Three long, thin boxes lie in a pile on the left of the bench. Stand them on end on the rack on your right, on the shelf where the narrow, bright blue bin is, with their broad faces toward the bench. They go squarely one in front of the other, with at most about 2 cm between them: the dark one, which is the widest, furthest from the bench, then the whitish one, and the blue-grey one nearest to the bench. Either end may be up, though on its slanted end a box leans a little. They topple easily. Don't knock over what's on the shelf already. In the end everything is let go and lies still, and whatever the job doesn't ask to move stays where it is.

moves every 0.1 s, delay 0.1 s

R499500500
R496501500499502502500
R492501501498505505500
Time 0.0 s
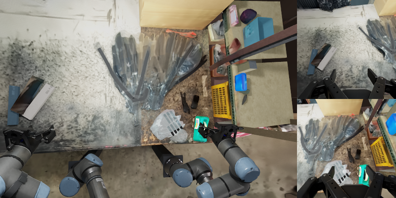C581 R610697231500588548600500500088 L404698229500588548600501498087

R487502501497508508500
R481502502495511512500
R475503502493514515500
R470503502492518518500
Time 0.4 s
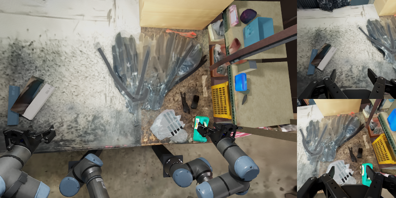C581 R607698232497589546600506494088 L404698229500588548600501498087

R465503502490521520500
R461503502488524522500
R457503501486526524500
R455503500483528525500
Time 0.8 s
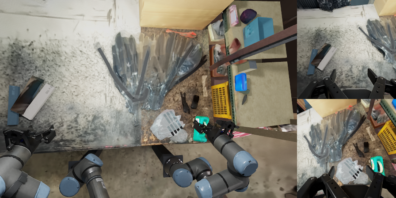C581 R599699232490591541595521477088 L404698229500588548600501498087

R452503500481530525500
R451502499479532525500
R449501498477533524500
R449500497476534523500
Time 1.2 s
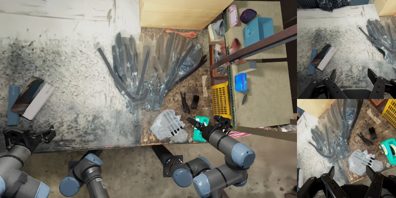C581 R588700233479593531580535451088 L404698229500588548600501498087

R449499496475534522500
R450498496474534521500
R451497495473533519500
R453496495473532517500
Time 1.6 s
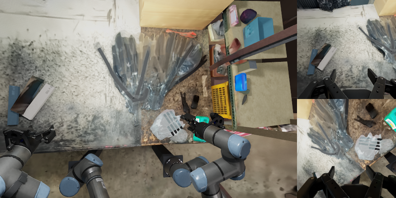C581 R575700233468592521555536424088 L404698229500588548600501498087

R455495495473531515500
R458495495473529513500
R461494495475527512500
R465494496476524510500
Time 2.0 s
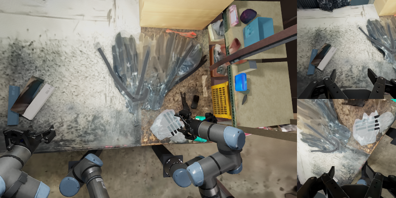C581 R564699232459590510528523407088 L404698229500588548600501498087

R469495496479521508500
R474495497482518507500
R479496497485514505500
R485497498489510504500
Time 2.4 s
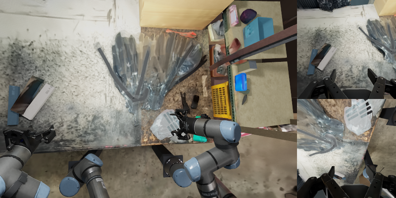C581 R557697231452588502509507401088 L404698229500588548600501498087

R491498499493507502500
R495498499496504501500
R497499500
hold
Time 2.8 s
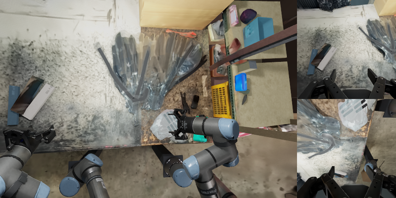C581 R554697231450587499502501400088 L404698229500588548600501498087

hold
hold
hold
hold
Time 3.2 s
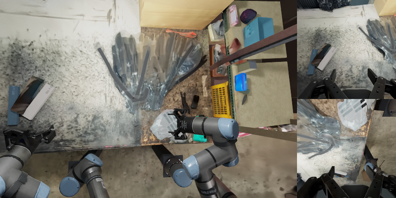C581 R554697231450587499501500400088 L404698229500588548600501498087

hold
L496502502
L484506509498502501500
L465514520496503501500
L442526532493506502500
L419540542491508503500
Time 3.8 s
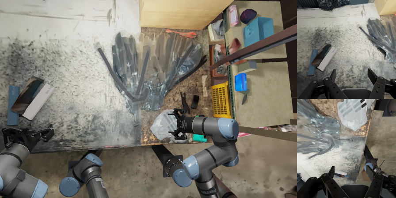C581 R554697231450587499501500400088 L401699231500589546600502497087

L399557550489510503500
L417549540491508502500
L407564542490510502500
L398580542489512502500
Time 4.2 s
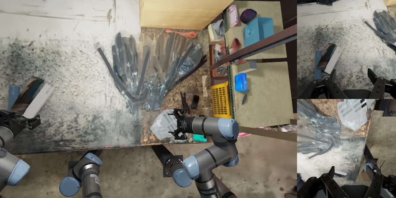C581 R554697231450587499501500400088 L381710242501592539599503490087

L418568533491510502500
L408586533490511501500
L404603530489512500500
L423585523492510500500
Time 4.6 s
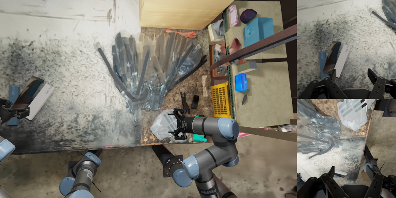C581 R554697231450587499501500400088 L359728252503595531598504481087

L419601520491511500500
L421610515491512499500
L439589510493510499500
L441596506492510499500
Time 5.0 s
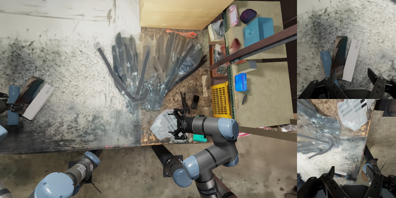C581 R554697231450587499501500400088 L340752258505597524596502471087

L448594503493510499500
L454589500493509499500
L464574499495507499500
L476551499497505499500
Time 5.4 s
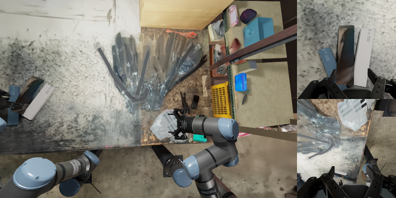C581 R554697231450587499501500400088 L327774260508598517593499463087

L485531499498503499500
L492516499
L495508500
L497503500
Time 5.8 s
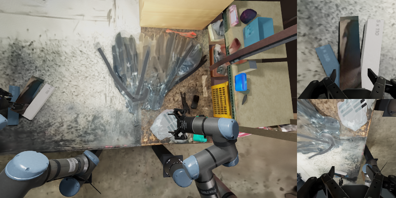C581 R554697231450587499501500400088 L323783260509599515592498460087

L498502500
hold
hold
hold
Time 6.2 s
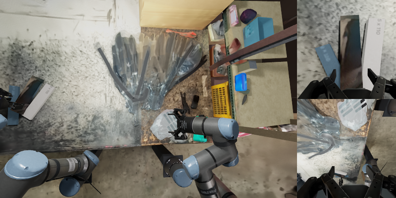C581 R554697231450587499501500400088 L322784260509599514592497460087

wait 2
L501504500
L502507501
L503511501500500499500
L504514501
L504513501
L504513502
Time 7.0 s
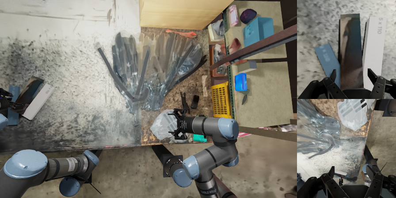C581 R554697231450587499501500400088 L322786260509599514592497460087

L503512502
L503511502
L503510502
L503510501
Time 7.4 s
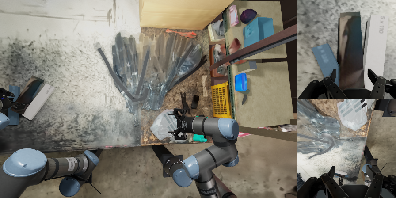C581 R554697231450587499501500400088 L322789260510599514592497460087

L503509501
L503508501
L503507501
L503507502
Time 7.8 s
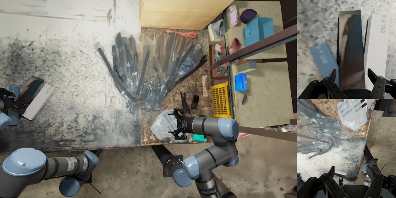C581 R554697231450587499501500400088 L323791260510599514592497460087

L503506502
L502506501
L502506501
L502505501
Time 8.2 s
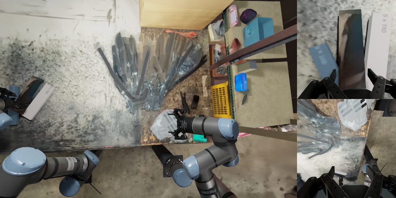C581 R554697231450587499501500400088 L323792260510599514592497460087

L502505501
L503505501
L503505501
L503505501
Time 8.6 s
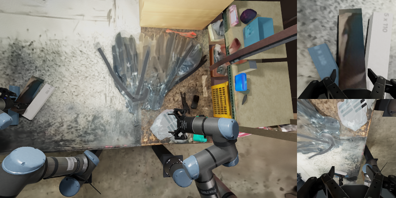C581 R554697231450587499501500400088 L323793260510599514592497460087

L503505501
L502505501
L502505501
L502504501
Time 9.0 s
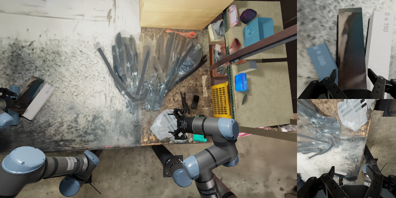C581 R554697231450587499501500400088 L323794261510599514592497460087

L502503501
L502502501
L502501501
L502501500
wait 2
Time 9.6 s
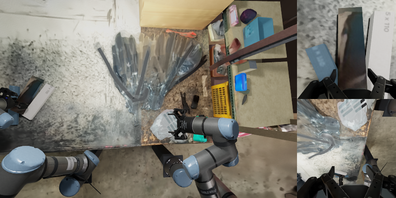C581 R554697231450587499501500400088 L323795261510598514592497460087

hold
hold
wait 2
L500499500500499499460
L500499500500499499460
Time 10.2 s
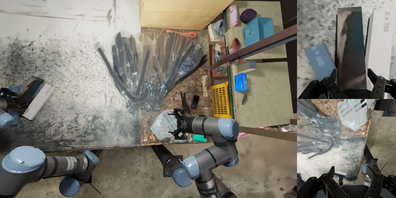C581 R554697231450587499501500400088 L324795261510598514592496460087

L500499500500499499460
L499499500
L499500500500500500460
L499500500500500500460
